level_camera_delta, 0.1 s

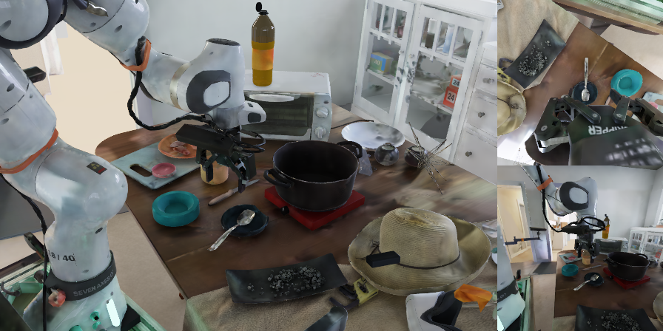R -54 588 913, -1 100 -2, -86 0 52, 89. Camera 763, 0 50 86, 100 0 0

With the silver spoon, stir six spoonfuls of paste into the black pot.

done
